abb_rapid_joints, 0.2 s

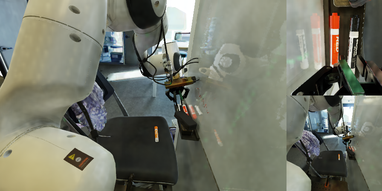R joints -13 31 -9 -101 -15 137 -13, 628 -285 167, 1 -26 -97, -5 96 -26, 23. Camera -119 -180 583, 88 13 -45, 15 -99 1
MoveAbsJ [-12.9,31.1,-8.8,-100.7,-14.7,136.9,-13.3], vmax, fine, tool0;
g_MoveTo 22.9;

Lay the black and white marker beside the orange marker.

MoveAbsJ [-13.0,32.2,-8.9,-100.4,-14.8,137.8,-13.3], vmax, fine, tool0;
g_MoveTo 23.1;
